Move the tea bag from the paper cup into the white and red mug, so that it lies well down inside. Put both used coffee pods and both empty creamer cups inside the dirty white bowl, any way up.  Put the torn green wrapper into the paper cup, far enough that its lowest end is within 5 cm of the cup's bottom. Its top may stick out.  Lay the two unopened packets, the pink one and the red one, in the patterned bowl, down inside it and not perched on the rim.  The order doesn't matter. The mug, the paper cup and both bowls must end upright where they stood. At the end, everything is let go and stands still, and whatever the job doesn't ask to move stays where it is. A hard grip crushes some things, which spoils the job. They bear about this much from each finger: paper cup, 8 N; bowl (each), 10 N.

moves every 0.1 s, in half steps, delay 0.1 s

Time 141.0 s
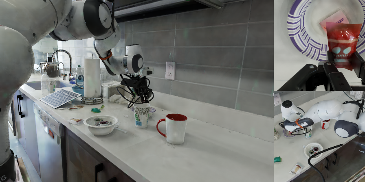C512 R517576518525594522434500575032e452480400

R497548508498522500490
R493550515498518500490
R490546519498514500490
R492536523500510498490
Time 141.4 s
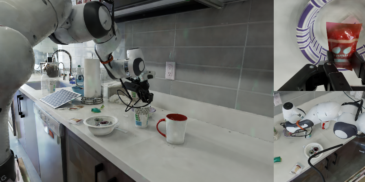C512 R518582515527595519443500582032e452483401

R494530526
R493526528
R491524529
R491526529
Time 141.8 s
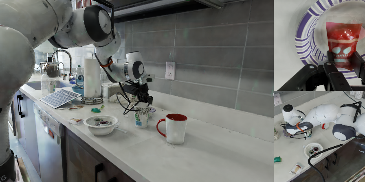C512 R519586515528595517446500584032e452485402

R491526529
R491524529
R491518529
R491512529
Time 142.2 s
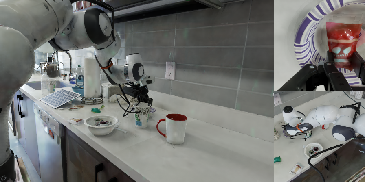C512 R519588515527595517446501584032e452487402

R491508529
R491506529
R491506529502496498516
R493504530502496498516
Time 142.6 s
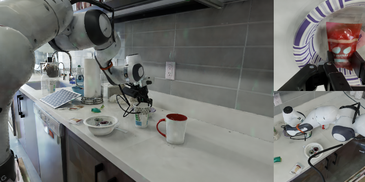C512 R518589515527595517446501584032e452488403

R495496528502498498516
R500486524502498498509
R503482516
R503482506
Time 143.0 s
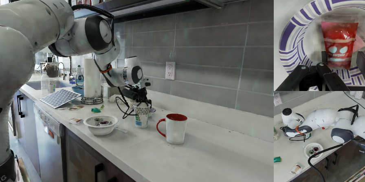C512 R517591518528594518445500583048e452492403

R504488500
R502496496
R501502494
R499502494
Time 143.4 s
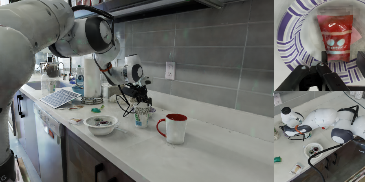C512 R518589519528594518445501583048e452492404

R498502496
R498502496
R498502496
R498502496
R498502496
R498500496
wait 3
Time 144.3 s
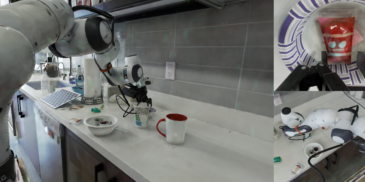C512 R518590518528594518445501583048e452492404

hold
hold
hold
hold
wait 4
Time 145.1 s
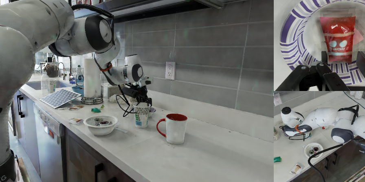C512 R518589518528594517445501584048e452491403

R498472504
R496440504500500502500
R465414505498504504508
R434398502495506508508
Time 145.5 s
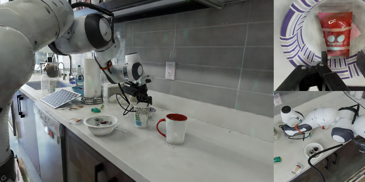C512 R518584519528594519445499584049e451488403

R406426497493508509511
R392458494491510509500
R390490490491510507500
R425506487493508505500
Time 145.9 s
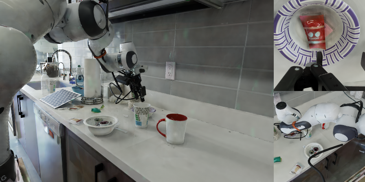C512 R503573522525595518447498585060e446480402

R431510488494508503500
R433508488494508503500
R420504493494510503500
R438500494494508501500
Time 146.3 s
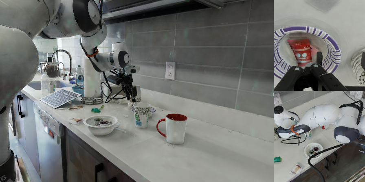C512 R492575522523596516448498586060e441478402

R432500494494508501508
R428500493494508501508
R420502493494510501507
R438500492494508501500
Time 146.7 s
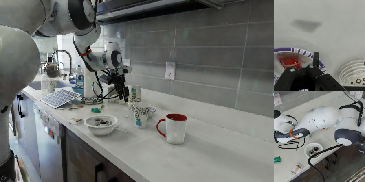C512 R480576523521597515450498586068e437476403

R436500494494508501500
R432500494494510501500
R422502495494510501500
R438500494494508501500
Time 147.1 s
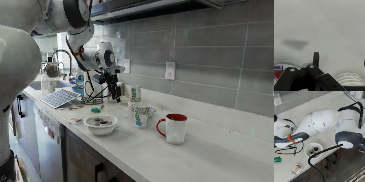C512 R470576523520597514451498587068e433475403

R434500496494508501509
R430500496494508501509
R420502497494510501506
R438500496494508501500
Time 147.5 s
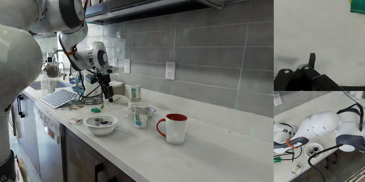C512 R457577524518598512453498588077e428475403

R434500498494508501500
R434500500494508501500
R431500504494510501500
R445498505496508502500
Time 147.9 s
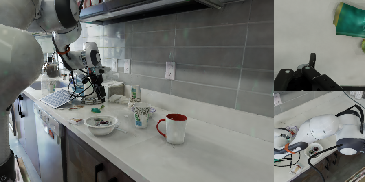C512 R448578523517598511454498589076e425475403

R455504508496508502508
R465510509496508500508
R469514509496508500506
R471516511496508500500
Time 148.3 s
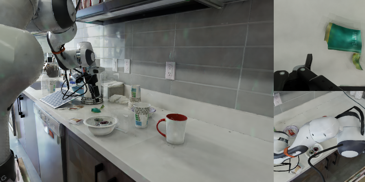C512 R439578523516598509456499590084e422475403

R477516514496508500500
R487520515498506500500
R495524516498506500500
R501526514498506500500
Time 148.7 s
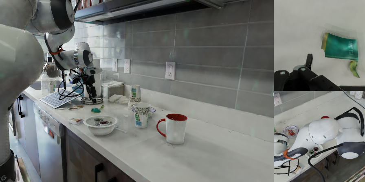C512 R436580522515598508457499590084e421476403

R501528516
R500528518
R502522518
R502516520
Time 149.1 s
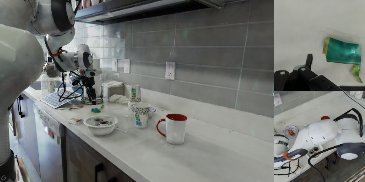C512 R436583522515599507457500590084e421477404

R502510520
R502508520
R502508520
R502508518
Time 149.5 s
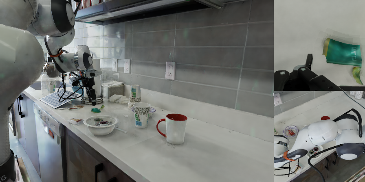C512 R436583522515599507458500591084e421479404

R502504518
R504496520
R502486520
R501480516
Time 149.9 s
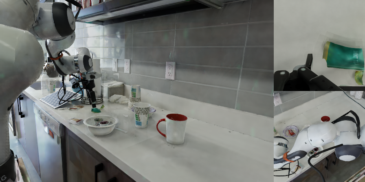C512 R436586523516599506459501591084e421481405

R499484510
R500490504
hold
R500502496
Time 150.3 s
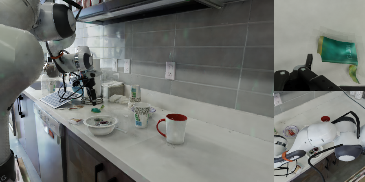C512 R436584525516599507459500591084e421482406

R502504496
R500502496
R500502496
hold
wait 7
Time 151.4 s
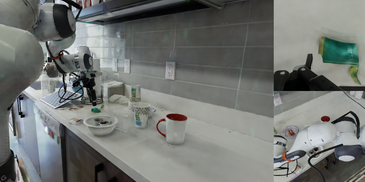C512 R436585524516599507459500591084e421482406

hold
R500496500
R500496500
R498512502
R498526504
R497534506
R497540508
R497540510
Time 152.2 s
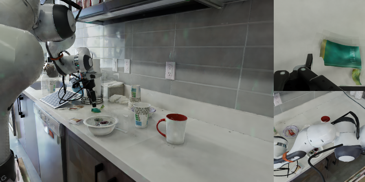C512 R436587524516599506459501591084e421483406

R499536510
R499530512
R499528512
R499526512
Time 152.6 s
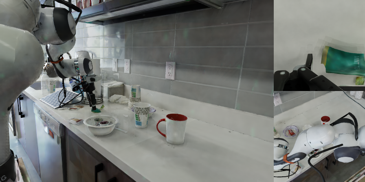C512 R436591523516599506459501591084e421485406

R499526512
R499522512502502500484
R499516514502502500484
R499512514502500500486
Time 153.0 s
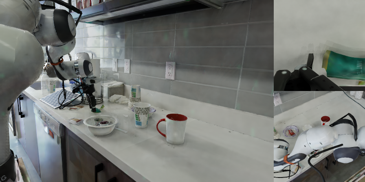C512 R436594523516599506459502591070e421486407

R499510516
R499508516
R499508516
R499508516
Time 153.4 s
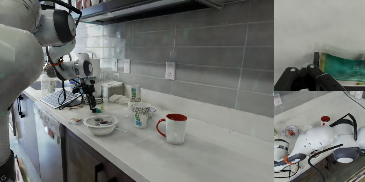C512 R436594523516599506459501591067e421487407

R499506514
R501504508
R502502504
hold
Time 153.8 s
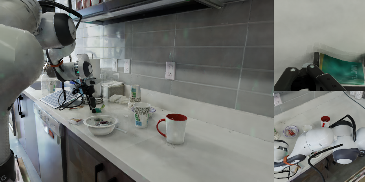C512 R435595525516598507458501591067e421489407

R502498498500502502493
R502498498500502502493
R500498496500502502495
R496498496
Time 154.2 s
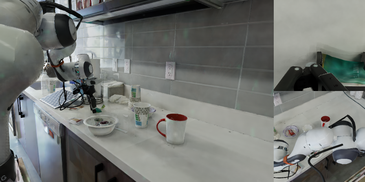C512 R436595525516598507459500591060e421489407

R496500496
R494500495
R496498496
R498498496
R500498496
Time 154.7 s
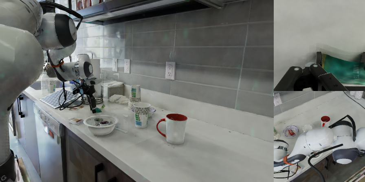C512 R436595525516599507459500591061e421489407

R500498496
R500498496500500500494
R500498496500500500494
R500498496500500500495
R500500496
R500500496
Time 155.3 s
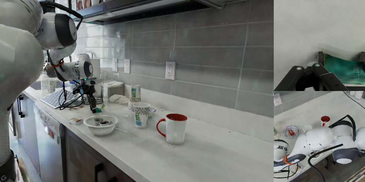C512 R436595525516599507460500591056e421489407

hold
hold
hold
hold
hold
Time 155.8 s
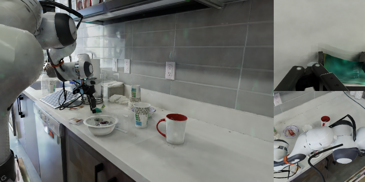C512 R436595524515599507460500591056e421488407

R500500502500498498460
R500500502500498498460
R500500502500498498460
hold
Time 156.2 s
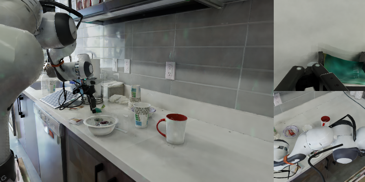C512 R435595524515599507459500591056e421488407

hold
hold
hold
hold
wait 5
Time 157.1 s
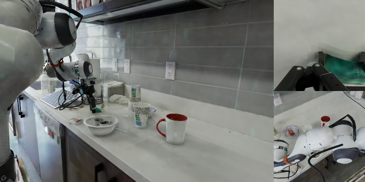C512 R435595525516598507459500591056e421488407

R504468498494496499490
R506434497488490497490
R528410478474482496490
R546394460465474493490
R563408450462472495490
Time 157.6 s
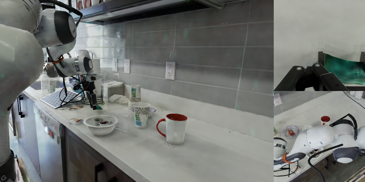C512 R438585522519598500452509587056e422486407

R571428444466474495490
R573448444468476497490
R572456440468478497490
R570454440468478497490
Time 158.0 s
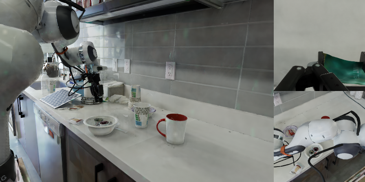C512 R449576514523596487442524578056e425483406

R566452442468478495490
R566448442468476495490
R566446442468476495490
R566448442468478497490
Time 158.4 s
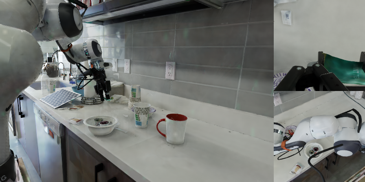C512 R460570506529593476434538565056e427481405

R566448442468478497490
R568448442468478497490
R566448442470478497490
R566446442470478497490
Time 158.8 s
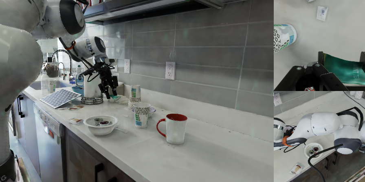C512 R471563498536587466429549551056e429479405

R564446438468478497490
R564448434468478497490
R563448431468478497490
R563450429468478497490
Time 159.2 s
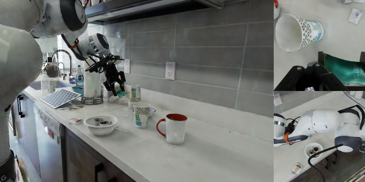C512 R482556491543580459426557534056e430476403

R563448427468480499490
R561448427466480499490
R561448427466480499490
R561448427468480497490
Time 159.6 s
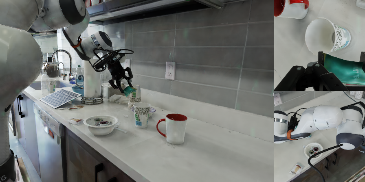C512 R492549483551572453425564516056e431472401

R561450427468480497490
R561448427468478497490
R557452431470480499490
R556462435468476499490
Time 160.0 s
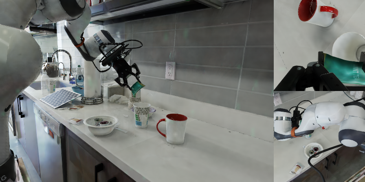C512 R502543475558563449426567500056e431467399

R556472437468474497490
R538510455474478498490
R519542470482484500490
R503542484490490501490
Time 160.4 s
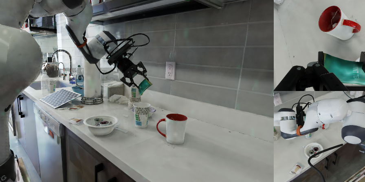C512 R510541467565554446429567480056e432463397

R499546494494492501490
R498544500
R498540504
R500540504
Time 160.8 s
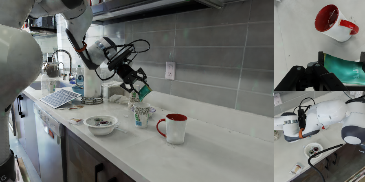C512 R510548465566553447429566476056e431463397

R499538506
R499534508
R499526508
R499524508
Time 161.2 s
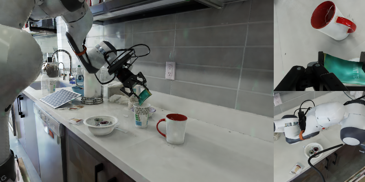C512 R510552465567552447429565475056e431465398

R499524508
R499526508504502498490
R499528508504504498490
R499526506504504498490
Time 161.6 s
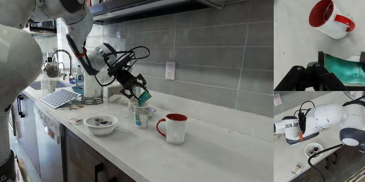C512 R510554465567552447429565474056e431466399

R499520508504504498490
R499514510506502499490
R499510510506502499514
R499508510506502499514
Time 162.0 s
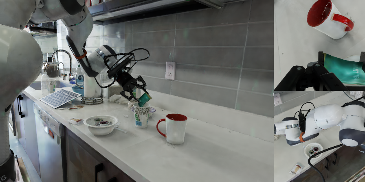C512 R510556465567552447429566474056e431467399

R499508508504502498514
R499508508504502500508
R501506506
R504504504
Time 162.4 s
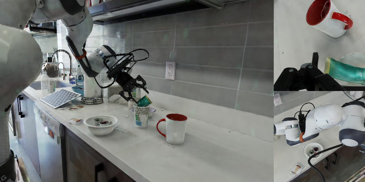C512 R510557465567552447429566476070e431467399

R504502504
R504500504
R502500504
hold
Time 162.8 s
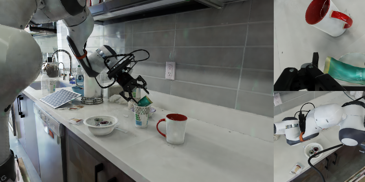C512 R510557466566553447429566477069e432467399

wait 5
R493496489
R488494483
R488494483
R482492476
R481490470
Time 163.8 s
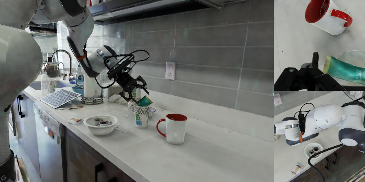C512 R510557466567553448429566477069e432467399

R477486466
R479486468
R479484468
R479484466
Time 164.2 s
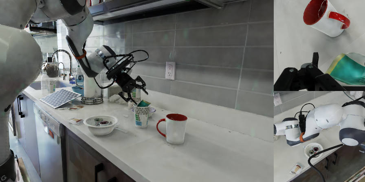C512 R509557464566553447428566476069e432466399

R477484464
R479484468
R482486472
R486488477
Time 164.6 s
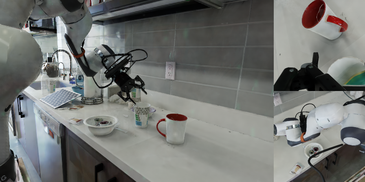C512 R507556463566553447428566477069e431464397

R490490477
R490490479
R492492481
R493498483
